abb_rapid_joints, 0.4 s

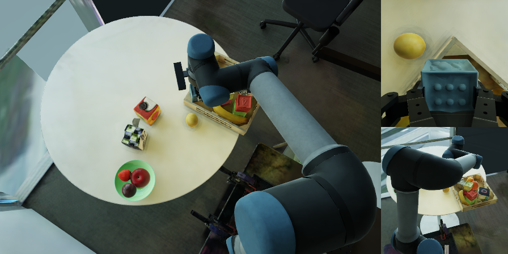R joints -222 -72 98 -116 -90 -85, 523 -297 147, 0 0 -100, 67 -74 0, 46. Camera 351 57 983, 14 -24 -96, -86 -51 1
MoveAbsJ [-222.4,-71.6,97.9,-116.3,-90.1,-84.8], vmax, fine, tool0;
g_MoveTo 45.7;

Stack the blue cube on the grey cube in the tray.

MoveAbsJ [-229.4,-70.7,91.8,-110.9,-90.0,-90.9], vmax, fine, tool0;
g_MoveTo 5.7;
